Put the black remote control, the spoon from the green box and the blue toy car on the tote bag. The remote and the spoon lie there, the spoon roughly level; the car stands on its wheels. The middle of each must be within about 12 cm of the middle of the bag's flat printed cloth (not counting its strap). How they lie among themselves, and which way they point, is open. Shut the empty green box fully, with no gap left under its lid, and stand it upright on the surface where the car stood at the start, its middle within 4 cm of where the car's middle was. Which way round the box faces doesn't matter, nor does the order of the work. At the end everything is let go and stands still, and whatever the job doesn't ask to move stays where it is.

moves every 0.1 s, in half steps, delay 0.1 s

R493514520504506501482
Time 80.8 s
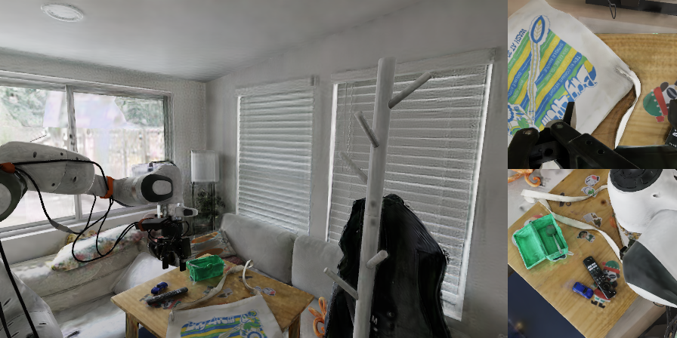C508 R433620462511597476420522555087e361538379

R483528541509510504482
R476540562514516505486
R470548571516518506495
R467550574516520506500
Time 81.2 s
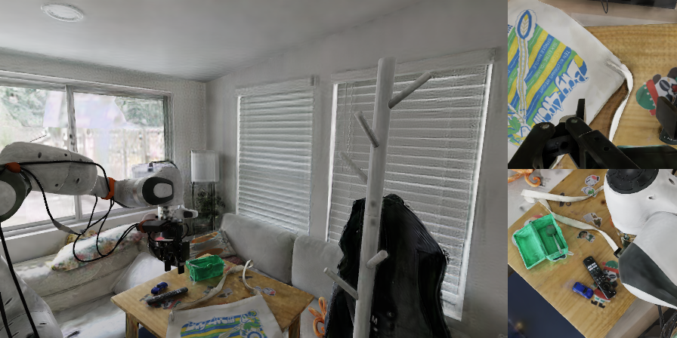C508 R432624467509598480422519559069e362538380

R467550574516522506500
R467548574518522506500
R467548574518522506500
R470544569516520506500
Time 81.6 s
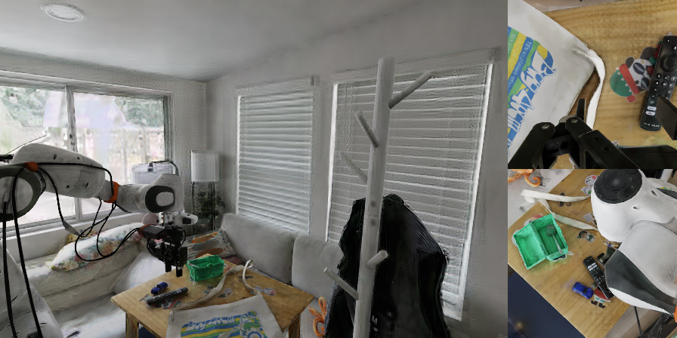C508 R428631477505599488427512568069e365537384

R472538561514518505500
R476532553512516505500
R481522538509512504500
R483518531507510504500
